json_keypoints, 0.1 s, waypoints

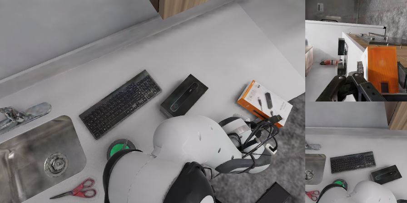R 201 -658 43, -11 -98 -19, -7 20 -98, 50. Camera 302 -132 776, 28 -15 -95, -48 -88 0
{"arm": {"points": [214.3, -541.1, 65.9, 203.6, -665.0, 77.2, 198.5, -651.3, 9.2]}}

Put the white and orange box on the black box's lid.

{"arm": {"points": [213.0, -538.7, 71.3, 200.9, -658.2, 60.3, 199.1, -653.6, 37.3]}}
